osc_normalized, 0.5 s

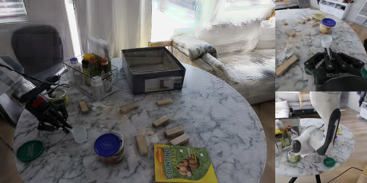R 481 -19 37, 19 -79 -59, -97 -24 0, 14. Camera 226 -512 566, 67 47 -58, 58 -81 1

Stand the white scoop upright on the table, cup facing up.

[-0.009, 0.030, -0.018, -0.002, 0.003, -0.003, -0.14]
